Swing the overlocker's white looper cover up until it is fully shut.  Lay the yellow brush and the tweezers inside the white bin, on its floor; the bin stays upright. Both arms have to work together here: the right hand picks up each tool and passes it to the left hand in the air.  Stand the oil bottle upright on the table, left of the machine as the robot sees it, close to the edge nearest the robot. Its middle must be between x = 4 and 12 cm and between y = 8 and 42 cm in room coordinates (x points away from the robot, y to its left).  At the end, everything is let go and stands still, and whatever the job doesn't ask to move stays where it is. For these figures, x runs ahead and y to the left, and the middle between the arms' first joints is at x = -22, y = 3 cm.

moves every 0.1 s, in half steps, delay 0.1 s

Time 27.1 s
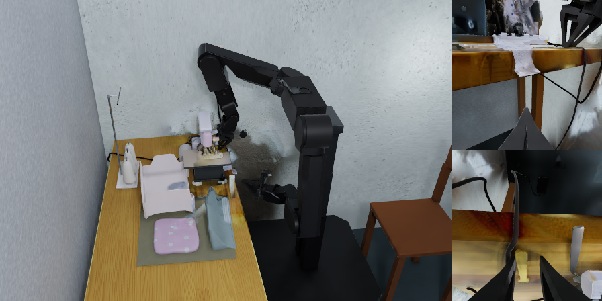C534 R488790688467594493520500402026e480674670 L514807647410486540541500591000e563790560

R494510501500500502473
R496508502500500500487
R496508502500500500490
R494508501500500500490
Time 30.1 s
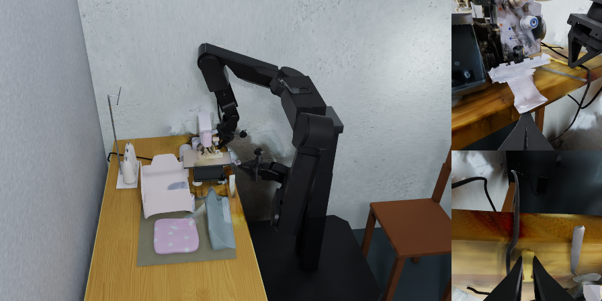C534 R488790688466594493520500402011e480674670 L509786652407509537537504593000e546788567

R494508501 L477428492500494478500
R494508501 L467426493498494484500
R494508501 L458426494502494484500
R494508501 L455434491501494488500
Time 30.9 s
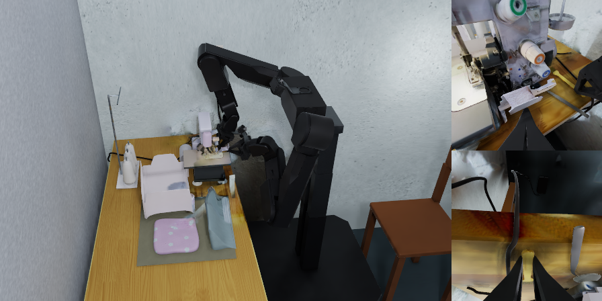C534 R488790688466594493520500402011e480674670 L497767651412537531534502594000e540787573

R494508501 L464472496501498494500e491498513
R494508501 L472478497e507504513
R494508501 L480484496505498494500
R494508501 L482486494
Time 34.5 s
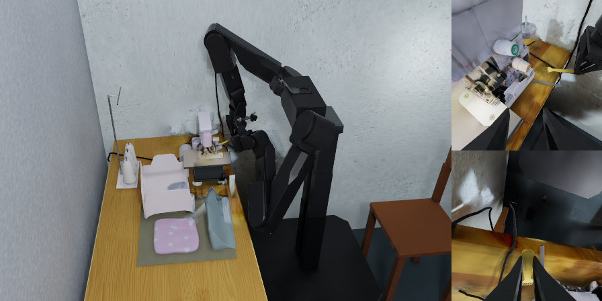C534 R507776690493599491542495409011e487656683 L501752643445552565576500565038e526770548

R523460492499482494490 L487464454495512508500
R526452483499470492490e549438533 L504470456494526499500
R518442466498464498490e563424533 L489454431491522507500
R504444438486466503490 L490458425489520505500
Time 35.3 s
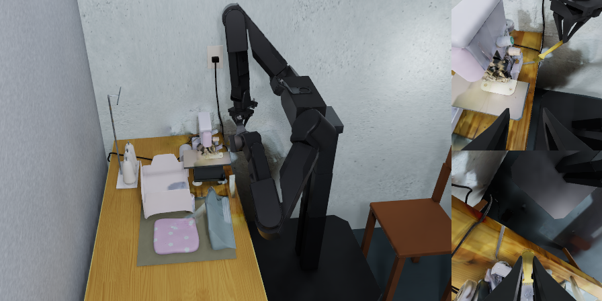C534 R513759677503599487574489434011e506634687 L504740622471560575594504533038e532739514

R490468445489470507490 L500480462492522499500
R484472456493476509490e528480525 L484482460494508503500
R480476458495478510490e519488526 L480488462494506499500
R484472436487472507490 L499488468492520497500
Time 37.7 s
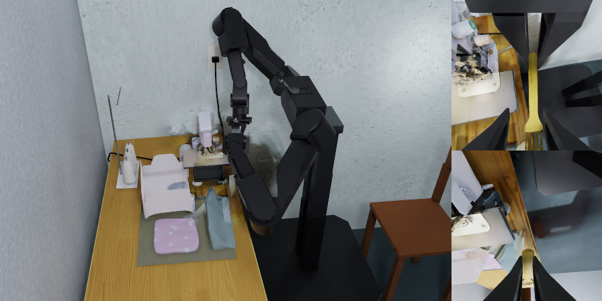C534 R510747636498594465600499492011e502638695 L507746622503570571600501494038e526733516

R494500501e488512515 L507510509
R496500500e490512515 L507508507
L507508507
L507508507
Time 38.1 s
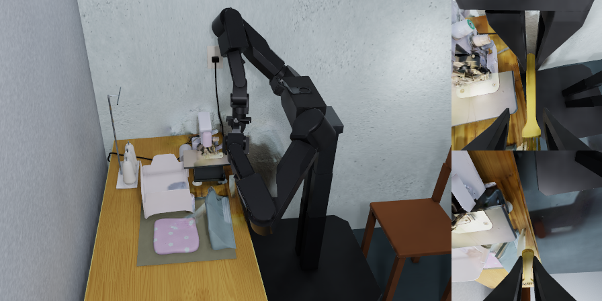C534 R509747635497594465600500493011e502638696 L507747622503570571600501494038e526734516

L507508507
L506506505
L502502502
hold
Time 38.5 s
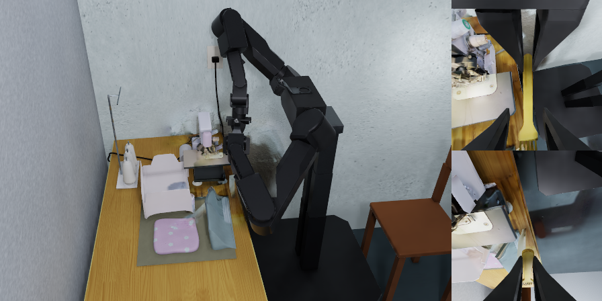C534 R509747636497594465600500492011e501639696 L507747623504571571600500494038e525734516

hold
L500502502500500500461
L500502500500500500461
L500500500500500500476
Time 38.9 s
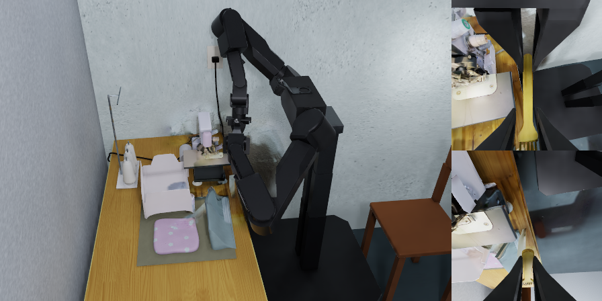C534 R509747636497594465600501492011e501639696 L507748623504571571600501494021e525734516

L500500500500500500483
L500500500500500500483
L500500500500500500483
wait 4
R500500500500500500525
R500500500500500500525
R500500500500500500520
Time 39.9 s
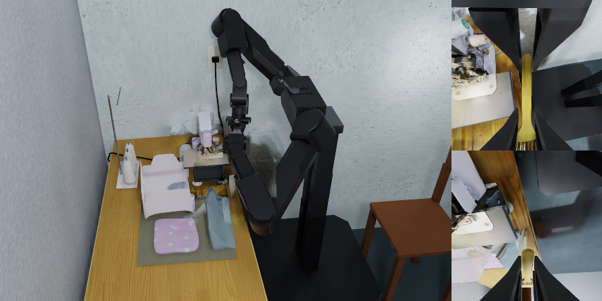C534 R508747636497594465600501492023e501639696 L507748623504571571600501494018e525734516

hold
hold
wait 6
L487498473498494500490
L473498445496490500490
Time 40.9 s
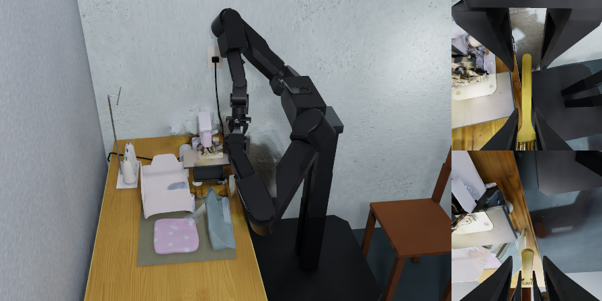C534 R508747636497594465600501492034e501639696 L508748623504571571600501493018e526734516

L461498424494482497490
L463496446496484500490
L453498467496486500490
L436500473496484500490
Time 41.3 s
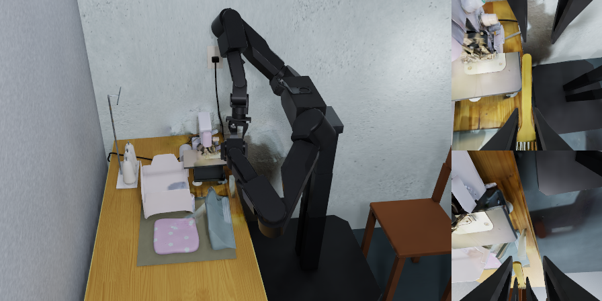C534 R508747636497594465600501492034e501639696 L503749613500573568600500500018e533729510

L417502467496480500490
L436496475496484502490
L434494477496484502490
L426496478496484504490
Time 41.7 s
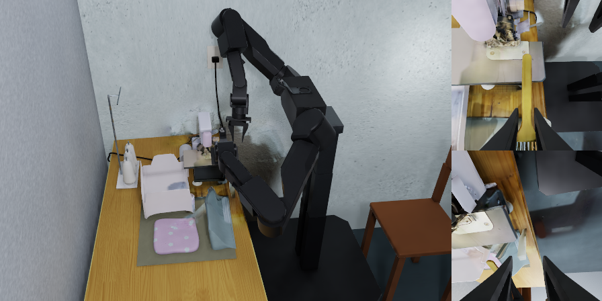C534 R508747636497594465600501492034e501639696 L493751608496575566600498509018e532729510

L410500473496480504490
L436498477496486502490
L436500479496486502490
L426502480496486504490
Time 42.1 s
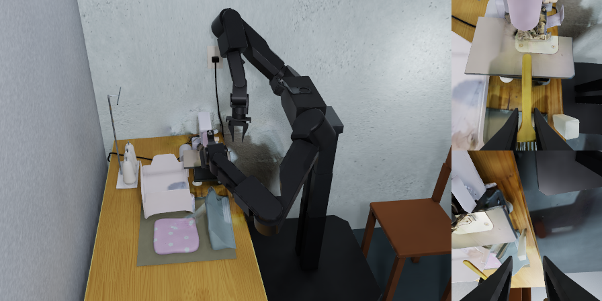C534 R508747636497594465600501492034e501639696 L482752605490577563598498518018e529728512

L414506479496484502490e471484513
L436502481498488502490e479482508
L437510484496488502490
L431518489496488500490
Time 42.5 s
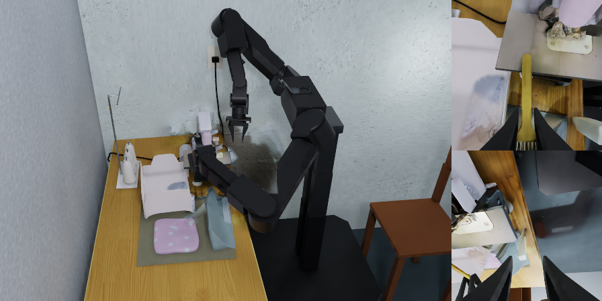C534 R508747636497594465600501492034e501639696 L469754602484578560597500526018e525727514

L420520494496488500490
L439508492498492502490
L442514492498494500490
L434526497498494500490
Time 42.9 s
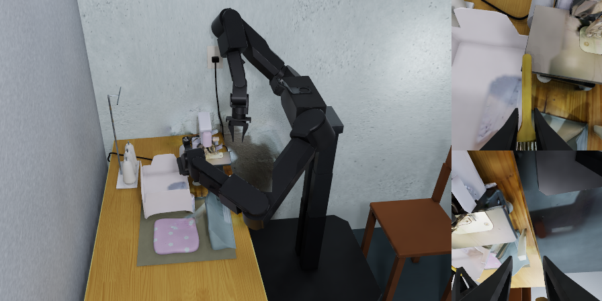C534 R508747636497594465600501492034e501639696 L459759602482579558595500530018e520729519

L423532506498492500490
L445520503498494500490
L448520499
L438526498
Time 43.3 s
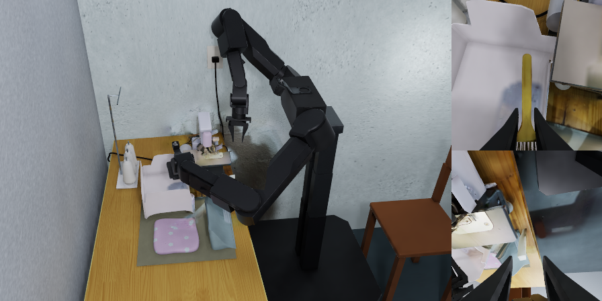C534 R508747636497594465600501492034e501639696 L449765604481580557595500531018e513731525

L432532501498492500490
L454518501498494500490
L466516495
L467516491
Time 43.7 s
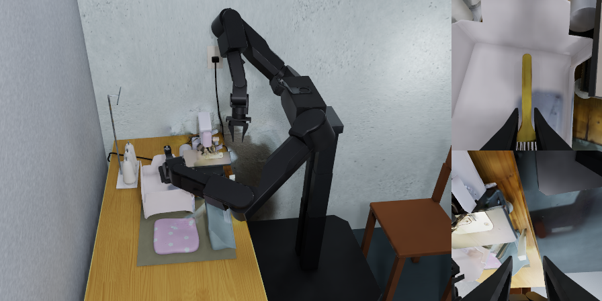C534 R508747636497594465600501492034e501639696 L440771606481580557595500532018e509732531

L466518495
L472514497
L476508496
L479504492
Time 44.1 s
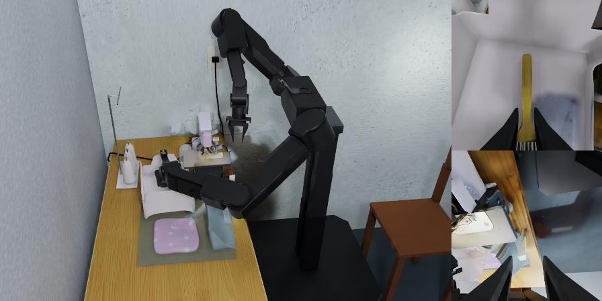C534 R508747636497594465600501492034e501639696 L436776606480580557594500533018e507733534

L483504492
L486504495
L490506495
L492508495
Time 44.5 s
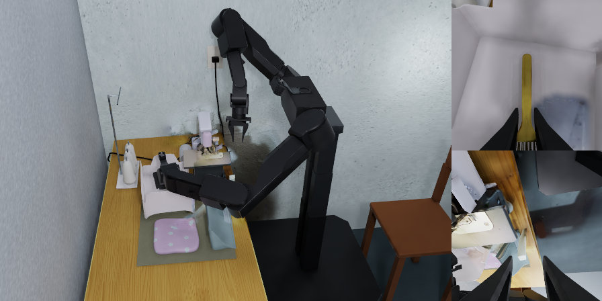C534 R508747636497594465600501492034e501639696 L435778606480580557594500533018e506733535

L495506493
L495502493
L497502494
L496502496
L496500496
L496502496
L496500496
L496500498
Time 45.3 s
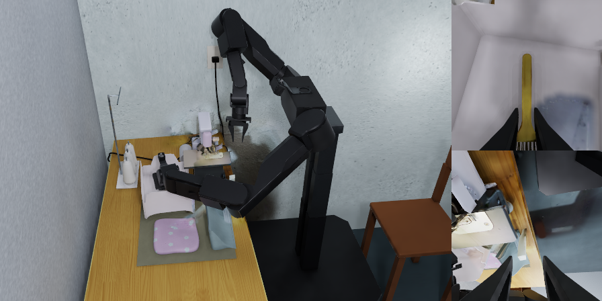C534 R508747636497594465600501492034e501639696 L434779605479580556594501534018e506733535

hold
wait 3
R504506504502502498500e501498492
R509524515503512490500e496500476
R514550536504524482500e491504453
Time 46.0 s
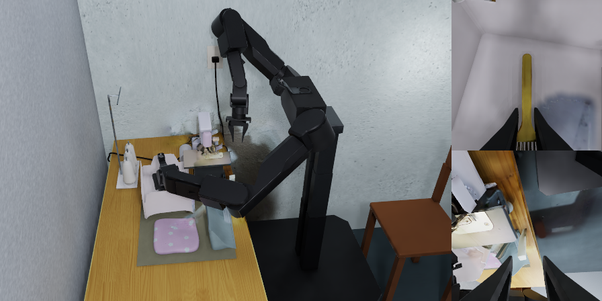C534 R508747636497593464600499490034e501639695 L434779605479580556594501534018e505733535

R518570558510534479500e485510432
R520576578516542480500e484514420
R511568590516548485500e484518418
R500556597519548496500e488518422
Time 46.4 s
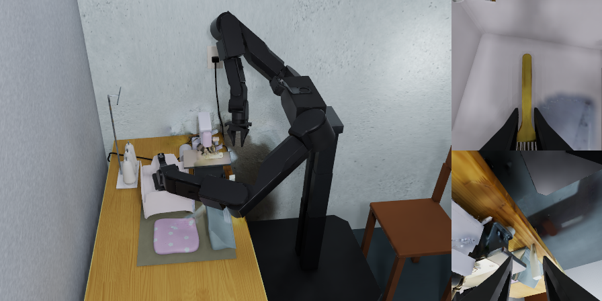C534 R509759645499594465592488463034e498641685 L434779605479580556594501534018e505733535

R492544596520544502500e489520431
R494530580518534504500e494518443
R496516556514520503500e498512462
R503506526508506501500e500504480
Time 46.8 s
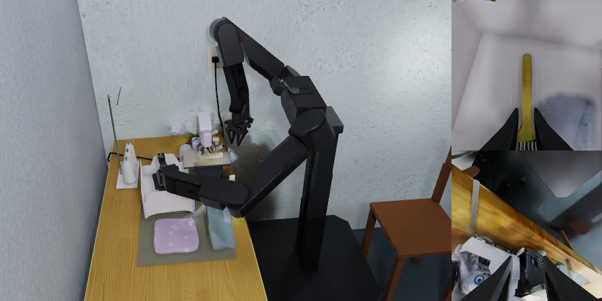C534 R506767661488596475578493437034e496644674 L434779605479580556594501534018e505733535

R505502511
R506500505
R506500505
R506500505
R504500504
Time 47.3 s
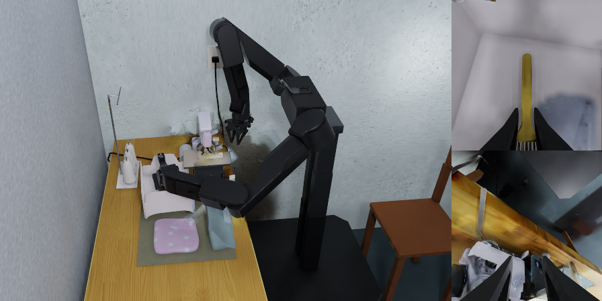C534 R506767663488596477577494436034e496645673 L434779605479580556594501534018e505733535

R502500504
hold
hold
hold
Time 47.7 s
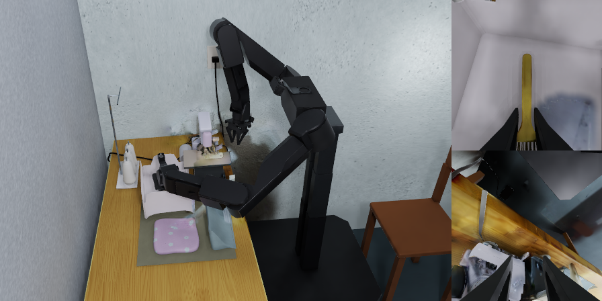C534 R507767663488597478577495436034e496646672 L434779605479580556594501534018e505733535

hold
R495510506500508502500e490512495
R480532522496524504500e469542493
R467562547495540506500e444578492
R450578575501548512500e434602493
R450572579505540515500e444598496
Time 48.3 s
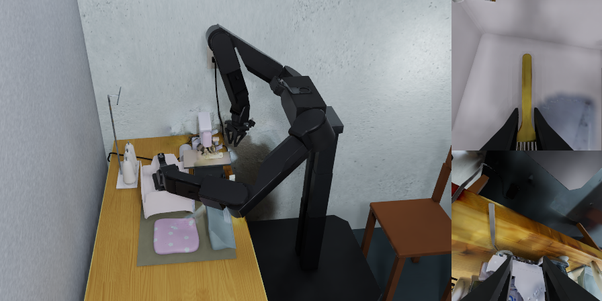C534 R503774669479595477561495421034e490654671 L434779605479580556594501534018e505733535

R464548563507528513500e466568499
R479522528503510506500e486530501
R489506505
R490502499
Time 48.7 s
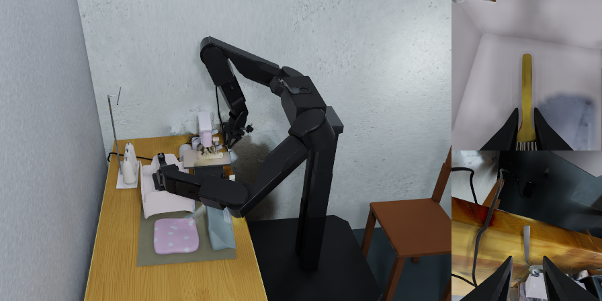C534 R498782679470594484547500412034e483666670 L434779605479580556594501534018e505733535

R490502499
R490502499
R490500499
R492500499
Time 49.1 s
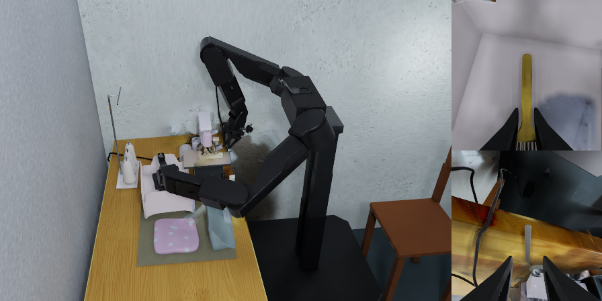C534 R497782679470594484547501412034e483666670 L434779605479580556594501534018e505733535

hold
hold
hold
hold
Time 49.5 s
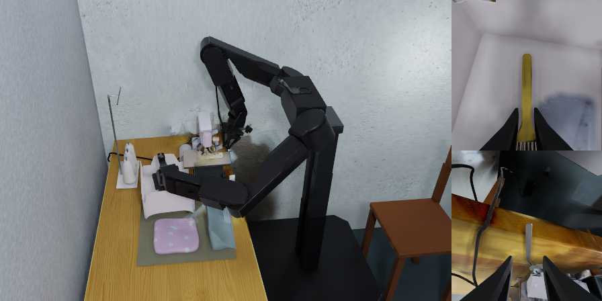C534 R497782679469594484548501412034e483667670 L434779605479580556594501534018e505733535

hold
R500518498e490522501
R498550498e476560498
R502564496e472576497
R507542495e484548498
R501510494
